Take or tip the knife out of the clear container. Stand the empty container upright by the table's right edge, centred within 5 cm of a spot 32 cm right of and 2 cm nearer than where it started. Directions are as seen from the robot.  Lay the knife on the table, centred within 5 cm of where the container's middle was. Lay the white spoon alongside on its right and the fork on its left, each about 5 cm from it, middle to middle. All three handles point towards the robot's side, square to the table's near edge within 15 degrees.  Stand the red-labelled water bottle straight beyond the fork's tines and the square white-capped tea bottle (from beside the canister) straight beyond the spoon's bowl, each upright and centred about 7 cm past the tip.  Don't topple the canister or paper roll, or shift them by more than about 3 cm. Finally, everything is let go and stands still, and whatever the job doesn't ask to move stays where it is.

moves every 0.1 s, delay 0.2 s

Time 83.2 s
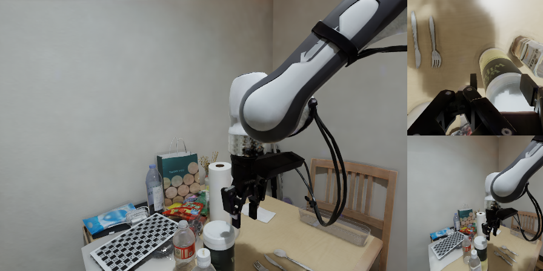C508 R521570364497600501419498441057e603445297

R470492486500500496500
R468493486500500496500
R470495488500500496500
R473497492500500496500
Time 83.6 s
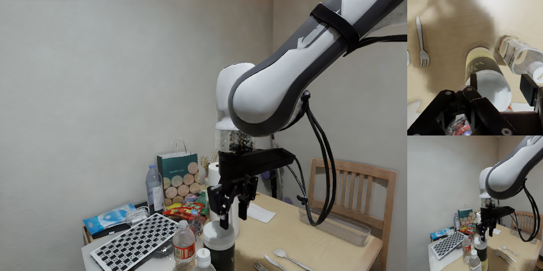C508 R513566358497600501419498441057e602445296

R480499497500500496500
R483500500500500496500
R485501501500500496500
R486501500500499496500
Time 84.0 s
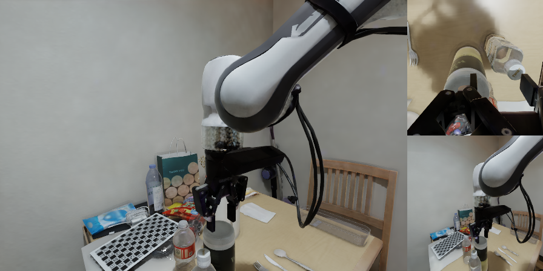C508 R506564353497600501419498442057e599446296

R487501500500499496500
R488501500500499496500
R489501501501500496500
R489501501501500496500
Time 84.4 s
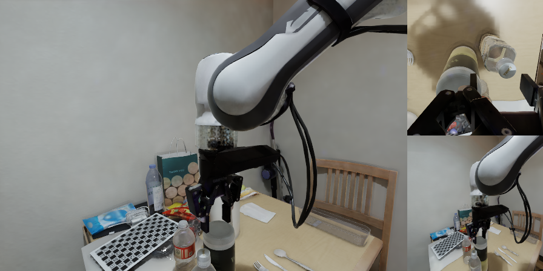C508 R503563351497600500419498442057e598446296

R488501501501499497500
R490502502500499497500
R493503504500499496500
R495503505500500496500
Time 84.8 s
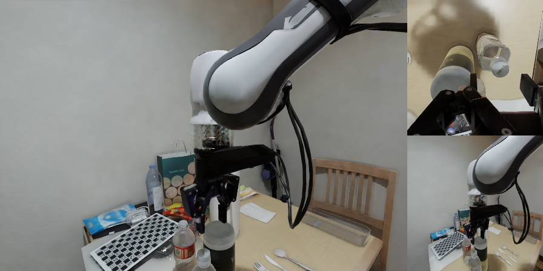C508 R501562350497600501419498442057e598446296

R496503506500500496500
R496503506500500497500
R496503506500499497500
R496503505
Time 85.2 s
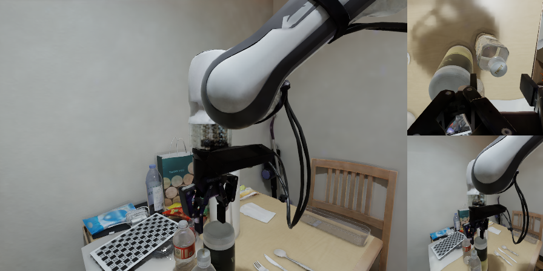C508 R500562349497600501419498442057e597446297

R497503504
R498502503
R500501502
hold
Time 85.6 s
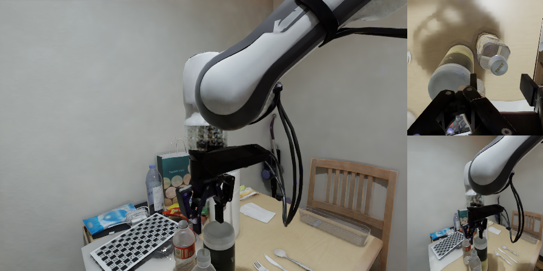C508 R499563350500600501419500441057e595447298

R502499500
R502498499
R501498499
R501498499
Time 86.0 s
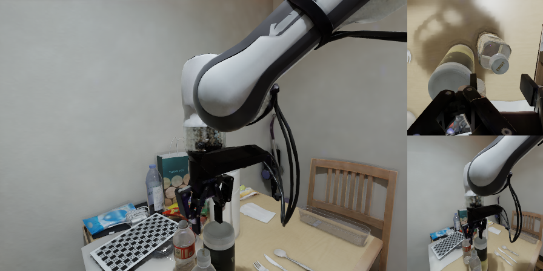C508 R499564351500600501419500441057e595448299

R502498499
R502498499
R502498499
R502498499
R502499499
R502499499
R502500499
R502501499
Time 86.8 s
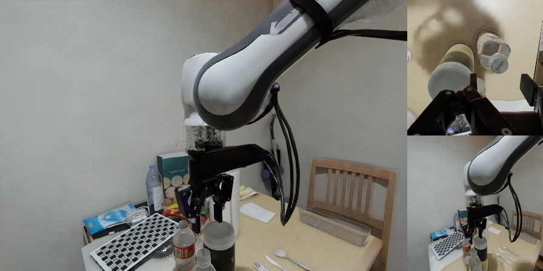C508 R499563351500600501419500441057e595447299

R502501499
R502501499
hold
hold
hold
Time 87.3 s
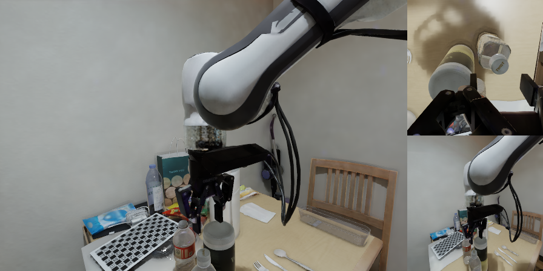C508 R499563351500600501419500441057e595447298

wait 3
R495512498
R491523496
R488533495
R486537497
R486537498
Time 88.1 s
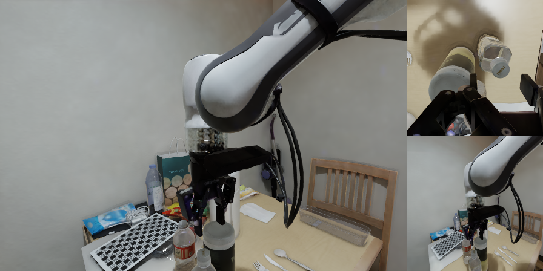C508 R500565350501600500419501441057e595448299

R487528500
R488523501
R489519502
R490517502
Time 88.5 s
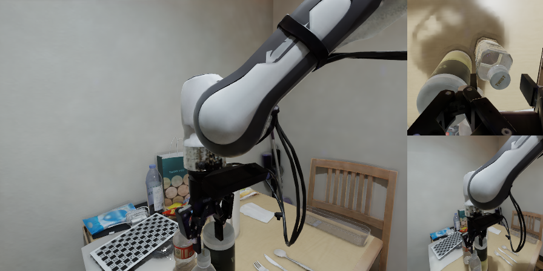C508 R499573349501600499420500440057e591449301

R491517502
R491516501
R491516501
R491516501
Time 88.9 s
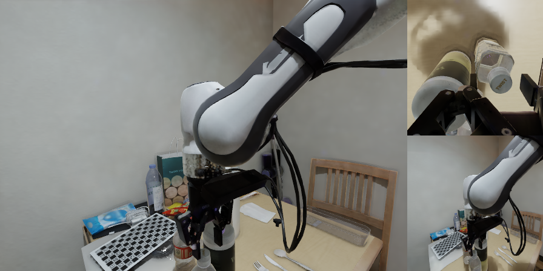C508 R499576349501600499420500440057e589450302

R491516502
R491514502
R492511502
R492509502
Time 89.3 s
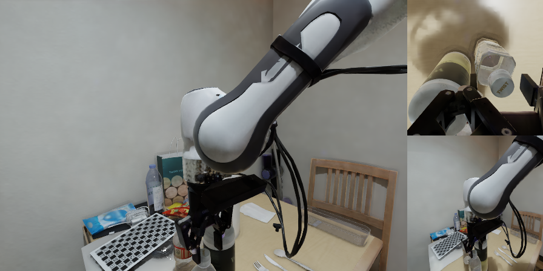C508 R498579349501600499420500440057e588451303

R492507502
R492507502
R492507502
R493507501
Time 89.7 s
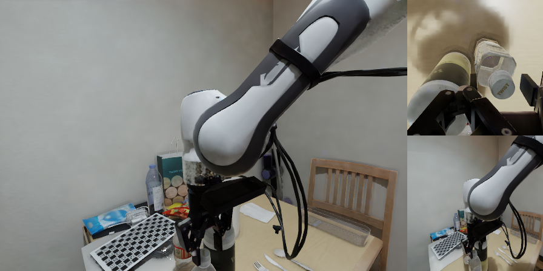C508 R498580349501600500420500440057e588451303

R495505501
R496503501
R498500502
R498498503
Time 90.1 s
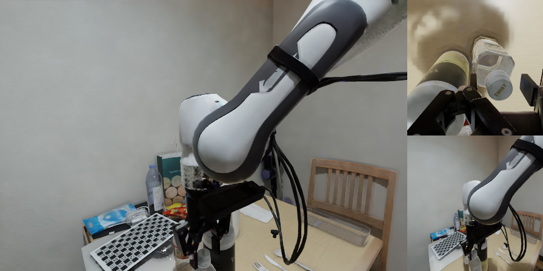C508 R497582348500600500419500441057e586452304

R499497503
R499498502
hold
hold
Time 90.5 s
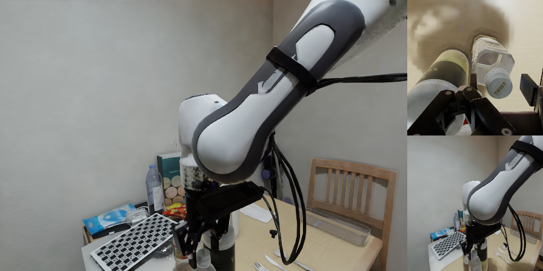C508 R496582349499600501419500441057e586452304

hold
hold
R501500500500500499460
R501500500500500499460
R501499500500500499460
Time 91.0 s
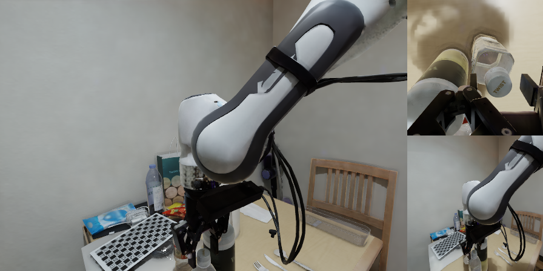C508 R496581349499600501419500441055e586452304

R501499499500500499460
R501499499500500499466
R501499499500501499469
R501499499500501500469
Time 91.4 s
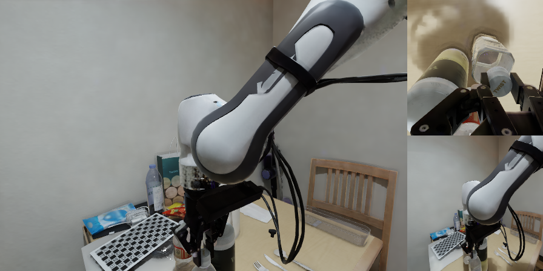C508 R496582349500600501419500441031e586452304

R501499500500500500469
R501493500
R501487500
R501478500
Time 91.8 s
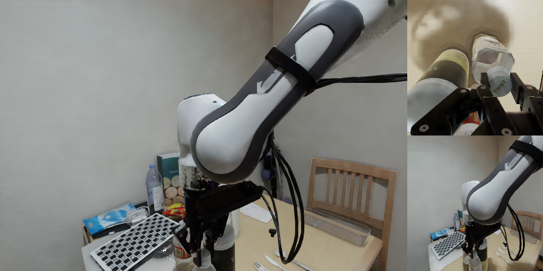C508 R496581349500600501419501441031e586452304

R500471500
R501473499
R502479499
R503486498
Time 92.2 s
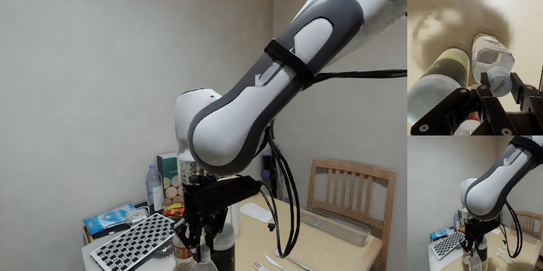C508 R496578350501600501419501441031e587452303

R503492497
R502494497
R502494497
R502494497
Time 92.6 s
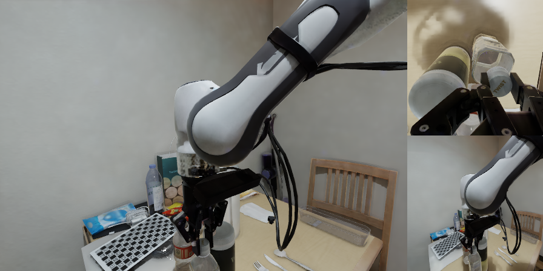C508 R496575350501600501419502441031e588451302

R502495497
R503497497
R503499497
R502501497
R501501498
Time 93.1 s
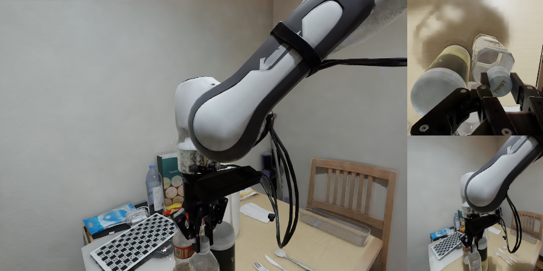C508 R496574350500600502419501441031e589450302

R499501498
R498501499
R498500500
R498500500
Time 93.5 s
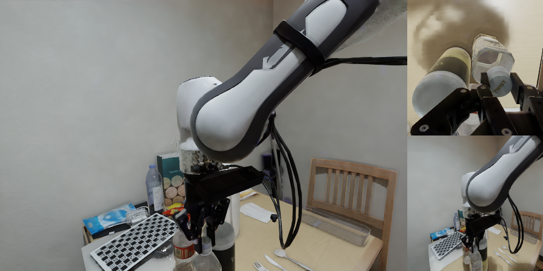C508 R497574349501600501419501442031e589450301

hold
hold
hold
R499500501
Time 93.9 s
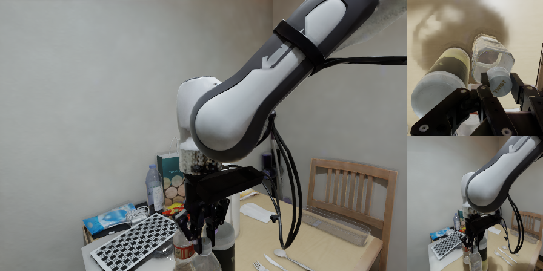C508 R497574349500600501419501441031e590450301

R499500502
R507500497
R515500492
R529500487
R540500484
R536499487
R541498494
R544497501
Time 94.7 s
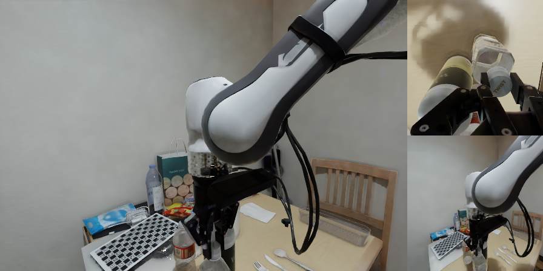C508 R503575345501600500419501441031e593448299

R548498506
R547498516
R545498524
R542498530
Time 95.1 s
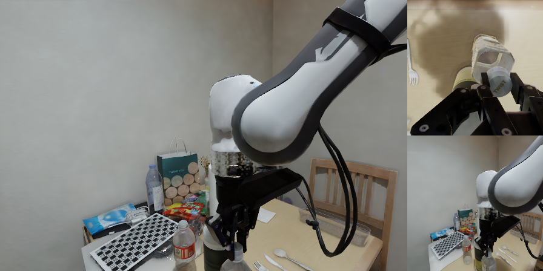C508 R515574345501600500419501441031e601445295

R537498536
R532499539
R528499541
R523500544
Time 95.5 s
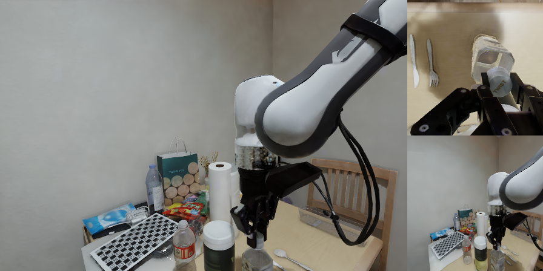C508 R528574353501600500419501441031e606444293

R520500546
R517500548
R513501551
R510503554
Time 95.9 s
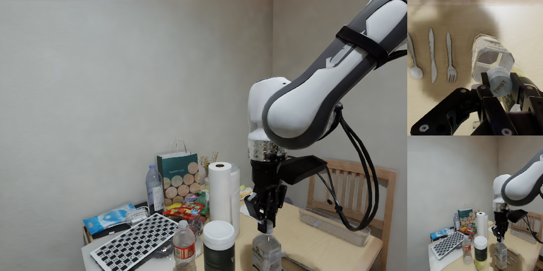C508 R536573365500600501419500441031e608444295

R509505555
R507506557
R507507557
R506507557
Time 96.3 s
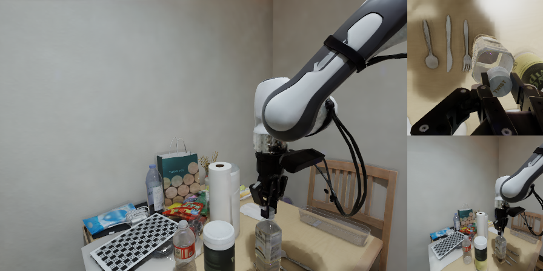C508 R542572378499600502419500441031e607445299

R506506557
R505506557498500497490
R505505557498500497490
R504506557498500498490
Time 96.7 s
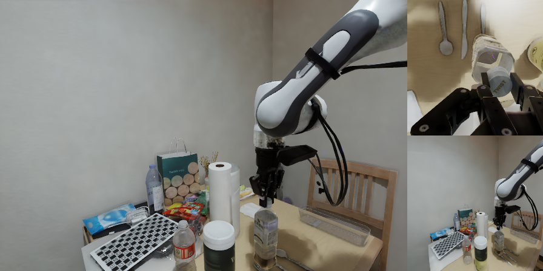C508 R545572392498600503419500441031e603447306

R504506558497500498490
R503507552497500498490
R502508551498500497490
R501508548498500497490
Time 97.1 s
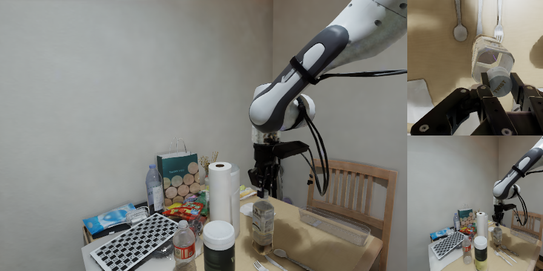C508 R547572407498600503419500441031e600450313

R500508541498500497490
R500512536498500498490
R500514531
R501515526
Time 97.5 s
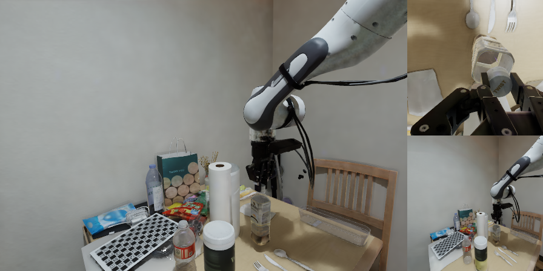C508 R548573418498600503419500441031e596455320

R501513521498500498490
R501514515498500498490
R501514511498500498490
R501514508
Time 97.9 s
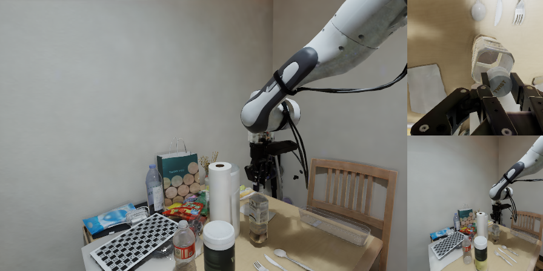C508 R548575424498600503419500441031e595458325

R501513508
R500512508
R500511508
R500511509
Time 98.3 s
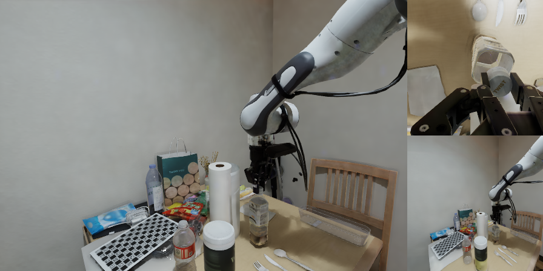C508 R548578424498600501419500441031e594459326

R500511509
R500509509
R500508509
R500507509
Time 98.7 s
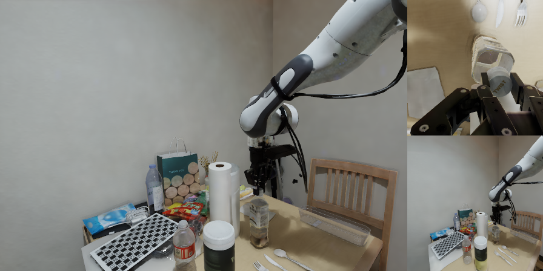C508 R549579424499600501419499441031e593460327

R500506509
R500506509500500499526
R500506509500500499526
R500505506500500499526
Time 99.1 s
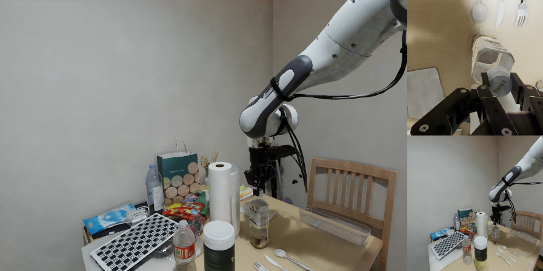C508 R549580425499600501419500441031e593460327

R500503503500500499518
R501503500500500499509
R501501498
R501500498
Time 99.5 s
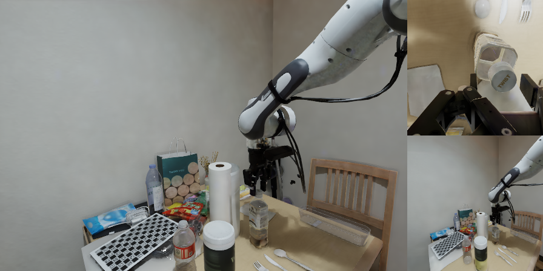C508 R548581427499600501419500442057e592461329

R501500498
R501499498
R501499498
R501499498
R501500498
R501500498
R501500498
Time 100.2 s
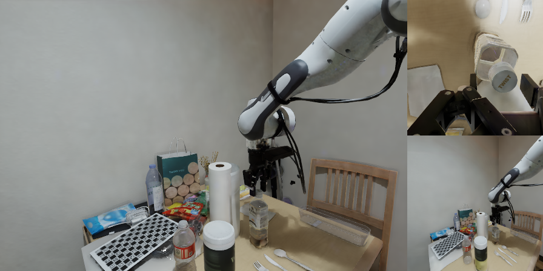C508 R548581427500600501419500441057e592462329

R502500498
R502500498
R502500498
R502500498
R501500498
R501499498
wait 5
R498487497
R495475496
R481463487
R468455480
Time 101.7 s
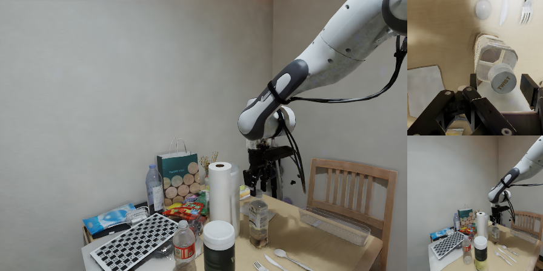C508 R548581426500600501419501441057e592461328

R459462475
R456471474
R457481476
R471491486
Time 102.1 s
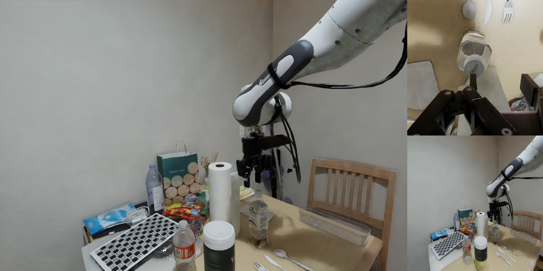C508 R540569420500600501419501441057e593457323

R471495487
R468496487
R461494483
R468495487
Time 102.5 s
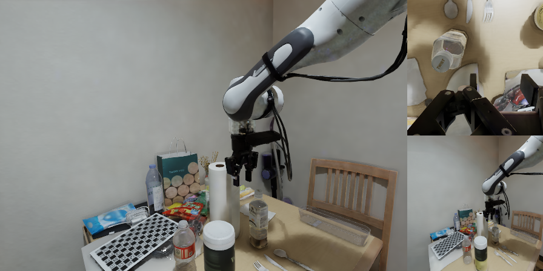C508 R530565413500600501419501441057e591456319

R466496486
R464497485
R459497483
R467498488
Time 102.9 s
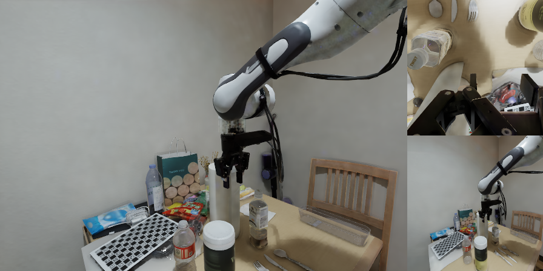C508 R521564407500600501419501441057e589456317

R465500488
R462502488
R459503486
R453504484
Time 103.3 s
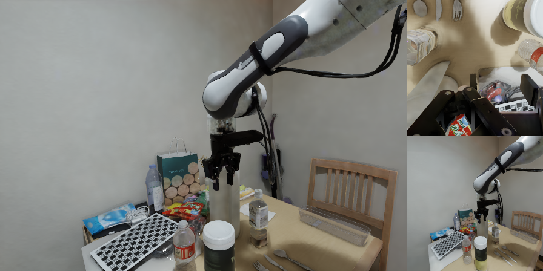C508 R512562401500600502419501441057e587456316

R452505483
R459505488
R463506491
R467505494
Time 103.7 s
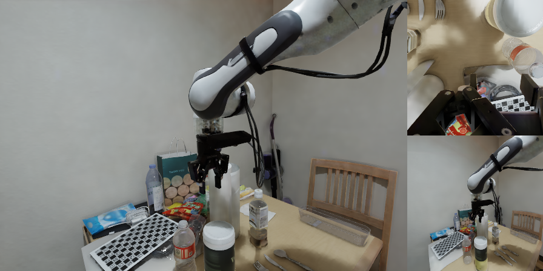C508 R500562393500600502419501441057e584457315

R469505495
R475505499
R477505499
R479505500
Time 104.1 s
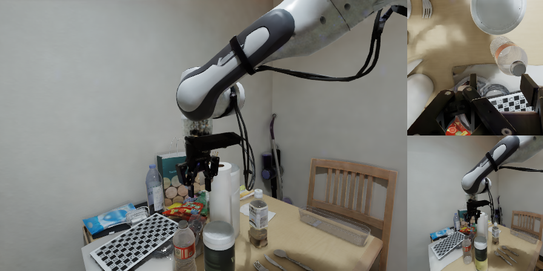C508 R494562389500600502419501441057e581459314

R480505500
R480505500
R482505501
R482505501
